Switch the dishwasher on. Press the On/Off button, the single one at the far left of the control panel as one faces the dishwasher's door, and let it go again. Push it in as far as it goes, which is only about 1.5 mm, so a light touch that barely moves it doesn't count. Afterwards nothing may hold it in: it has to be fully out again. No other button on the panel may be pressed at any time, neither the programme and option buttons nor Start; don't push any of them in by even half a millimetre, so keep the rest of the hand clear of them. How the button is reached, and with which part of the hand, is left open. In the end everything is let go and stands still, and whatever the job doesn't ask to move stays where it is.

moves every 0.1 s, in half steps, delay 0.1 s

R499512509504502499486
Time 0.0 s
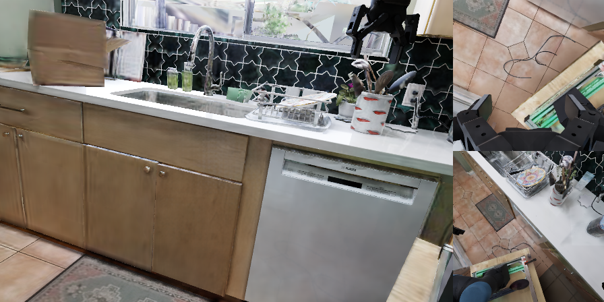C519 R580496416499600498599501512085

R497522516506502500486
R492552539515506499472
R488580557520508497472
R481614580530512496467
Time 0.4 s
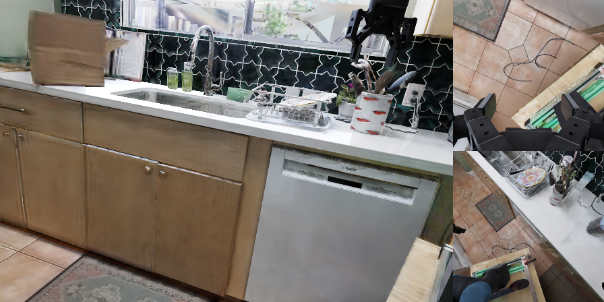C519 R579499419499600502599501511071

R477640599537514496471
R475660612542516494467
R474670621547518495471
R475676625549518494467
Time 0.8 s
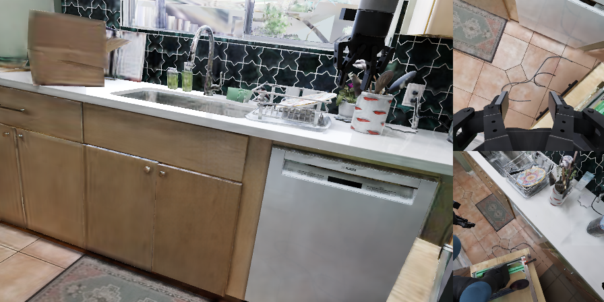C519 R576515432502598518600497505042

R476678627549518494472
R478678626549518494467
R480678627549520494472
R482678627549520494481
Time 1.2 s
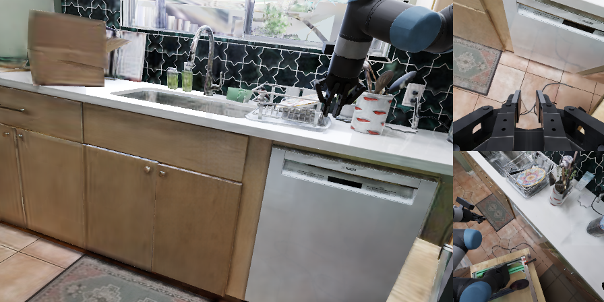C519 R573536449506592538600495496014

R483678629549520496485
R485678630549520496495
R487678629549518496500
R490676632551518493500
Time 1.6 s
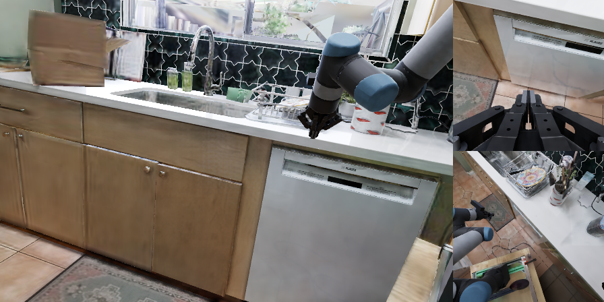C519 R570557466512583555599495487001

R492674636551518493500
R496670637551520493499
R499666640549520494499
R506654633547518495499
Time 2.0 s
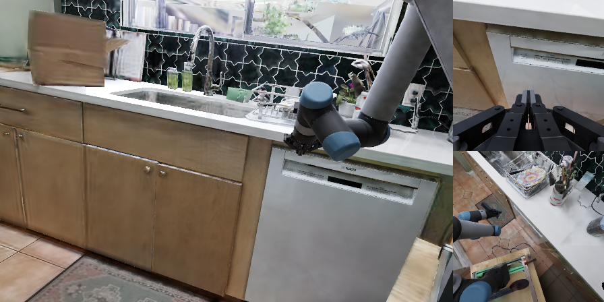C519 R569576483518569570598496478001

R510642628543516496499
R515618611537514496499
R518596595530512496499
R518570570522510497499
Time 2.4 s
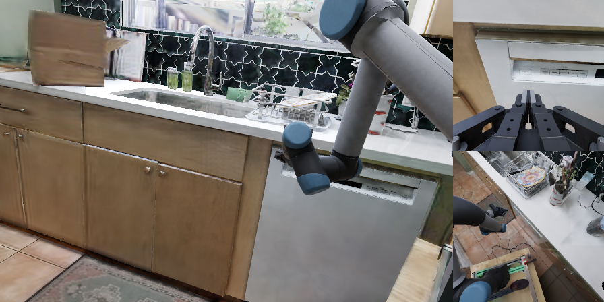C519 R569592499524555580596499472001

R517548549514506497499
R512530528508504497499
R509518514
R506510506
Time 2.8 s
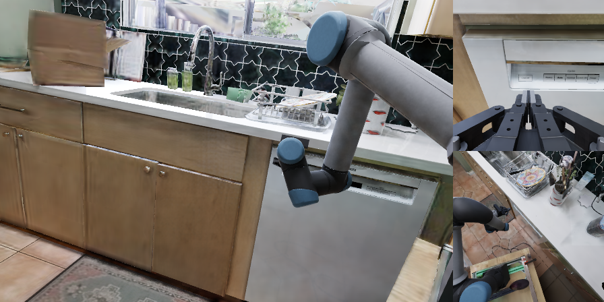C519 R571597504527550582595500469001

R505506502
R504506501
R504504499
R502504499
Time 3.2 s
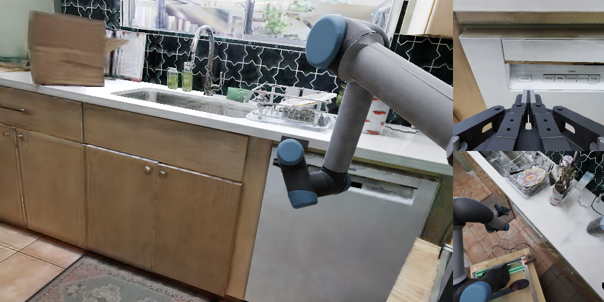C519 R571598505527550582595500469001

hold
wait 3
R501506510
R505512521
R509522537
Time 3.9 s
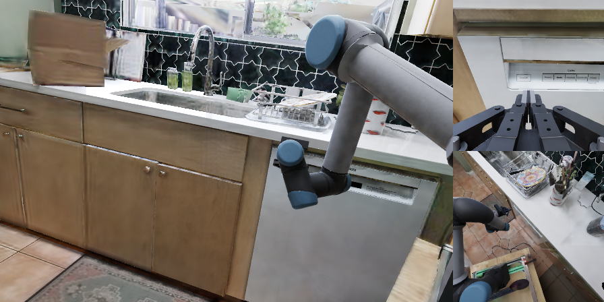C519 R571598505527550582595500469001

R513528550
R514534559
R516534560
R514532554
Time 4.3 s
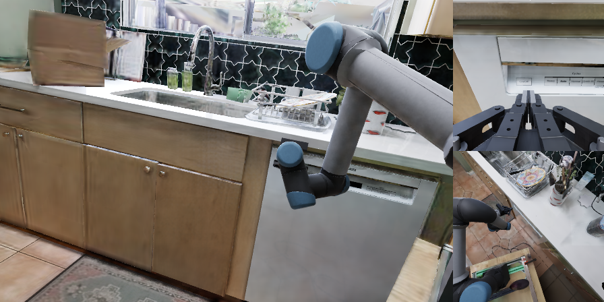C519 R573602511527550582595500469001

R512530549
R511524538
R508520531
R505514521
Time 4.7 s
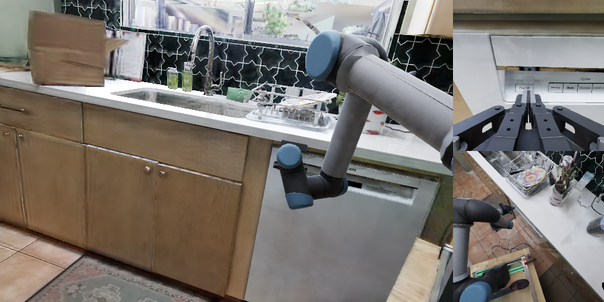C519 R575605517527550582595500469001

R503510516
R503506509
R503504508
R501504504
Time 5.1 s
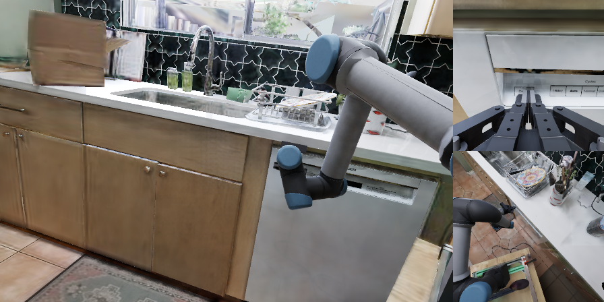C519 R575606518527550582595500469001

R501502504
hold
R499502503
hold
R499502503
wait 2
R501502502
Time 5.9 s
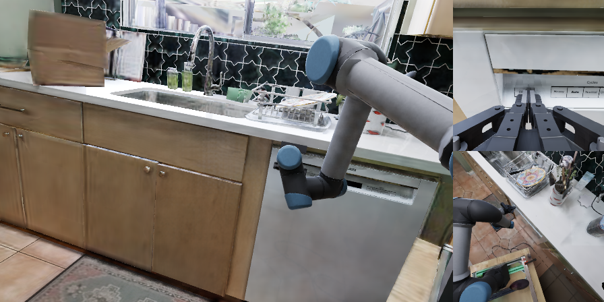C519 R575607519527550582595500469001

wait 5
R499498496
R497494491
R492482469
R485470450
R475452428501500502520
R469438411503500501520
R466430402503500501540
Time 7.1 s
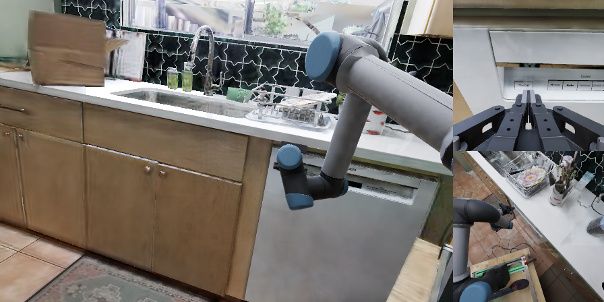C519 R573604513527550582595499469001

R464426396503500501540
R468432405503500501540
R471438415503500501540
R477450434503500501540
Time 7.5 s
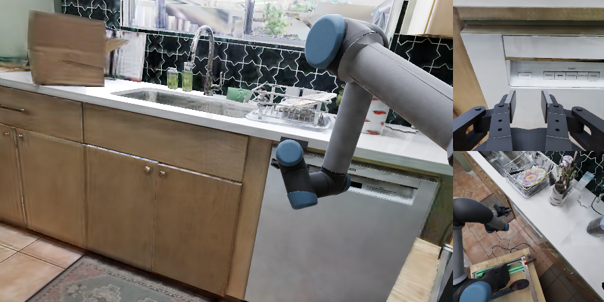C519 R570597501527550582595500469041

R482460449502500499540
R488470466500500500537
R493480479500500500527
R494484489501500502517
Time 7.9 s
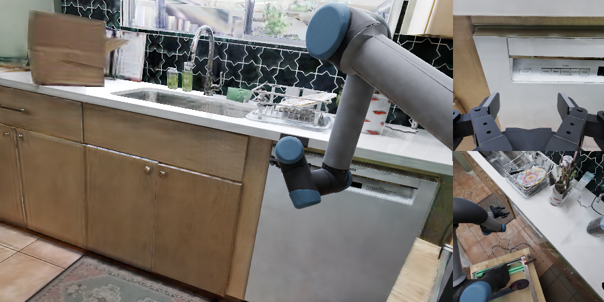C519 R568593495527550582595499469078

R496488493501500502507
R497490497
R497490497
R497492499
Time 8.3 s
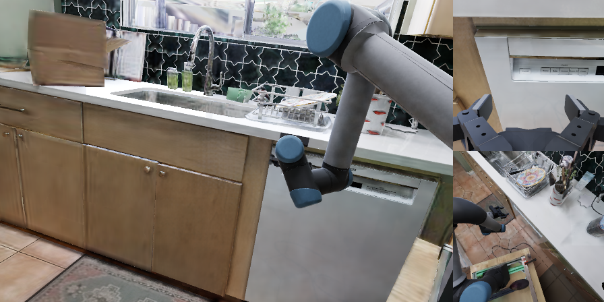C519 R568592495527550582595500469085

R497494499
hold
hold
hold
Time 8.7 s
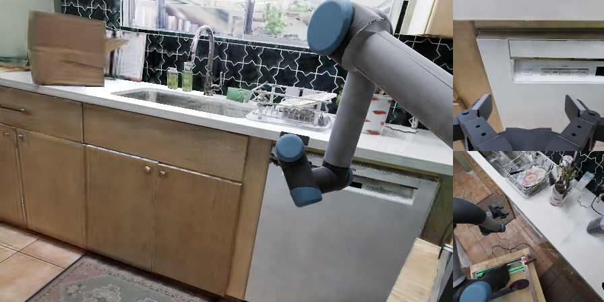C519 R567591495527550582595500469085

hold
hold
hold
hold
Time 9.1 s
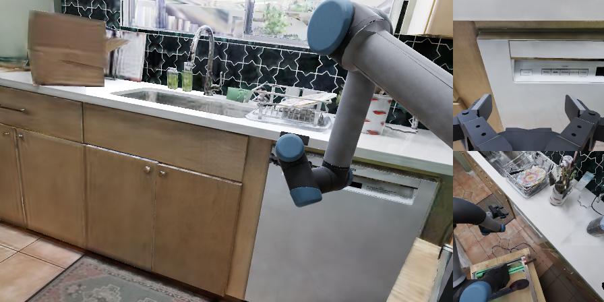C519 R567591495527550582595500469085

hold
hold
hold
hold
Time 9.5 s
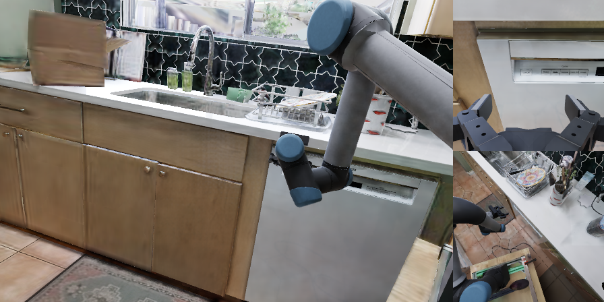C519 R567591495527550582595500469085

hold
hold
hold
hold
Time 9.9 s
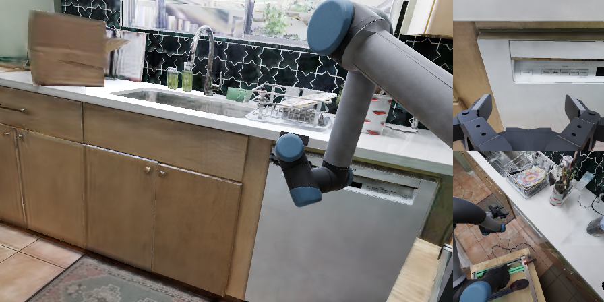C519 R567591495527550583595500469085

done
